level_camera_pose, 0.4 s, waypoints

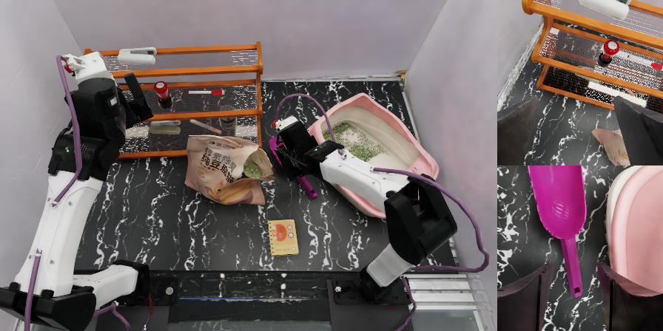R 144 846 501, -4 80 59, 89 -25 39, 53. L -296 578 498, -28 35 89, 94 -10 34, 87. Camera 934, -1 86 51, 100 1 0
R536712375496580559589475539053 L426644374472535589594490534087

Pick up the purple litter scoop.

R536724376497581559589475538045
